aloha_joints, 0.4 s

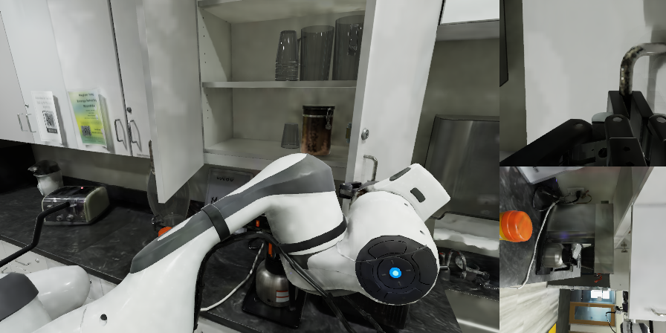R joints 82 -69 -80 -84 0 135 -68, 666 -368 575, 85 52 -13, -52 85 0, 9. Camera 154 -624 778, 56 78 -30, 81 -58 0
[1.432, -1.207, -1.398, -1.463, -0.008, 2.353, -1.193, 0.10]

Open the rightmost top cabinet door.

[1.487, -1.217, -1.416, -1.350, -0.015, 2.272, -1.204, 0.00]
